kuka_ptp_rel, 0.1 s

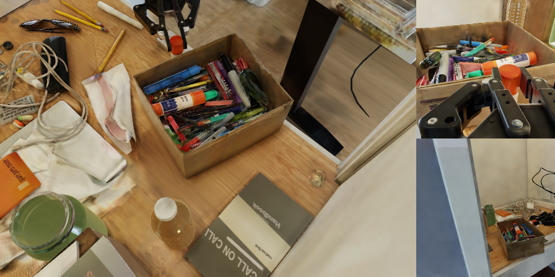R joints -44 38 22 -117 75 116 30, 604 -4 116, 42 87 -26, 90 -43 1, 27. Camera 835 373 572, -28 -34 -89, -77 64 0

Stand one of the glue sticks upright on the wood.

PTP_REL {A1 -0.01, A2 0.21, A3 0.00, A4 0.09, A5 -0.02, A6 0.06, A7 -0.11}
GRIP(0.1)
